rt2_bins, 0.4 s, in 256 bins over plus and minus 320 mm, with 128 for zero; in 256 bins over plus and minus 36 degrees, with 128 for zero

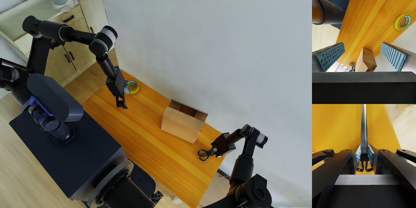R 503 -386 34, -15 11 -98, -57 -82 0, 18. L 302 103 359, 11 -14 -98, 77 63 0, 82. Camera 33 -323 1171, 38 32 -87, 67 -74 1

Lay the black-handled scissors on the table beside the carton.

0 128 127 126 128 128 128 119 128 128 128 128 128 128 1
